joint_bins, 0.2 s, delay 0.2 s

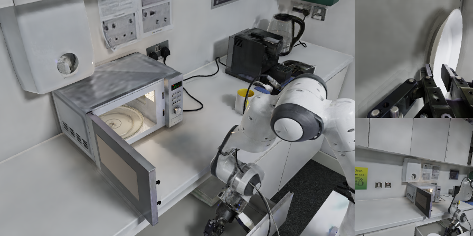R joints 20 36 -9 -137 100 118 -82, 391 242 -172, 2 84 -54, 2 54 84, 21. Camera -11 796 879, 56 -58 -58, -72 -69 0

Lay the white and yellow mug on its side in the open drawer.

124 123 122 124 119 126 129 60
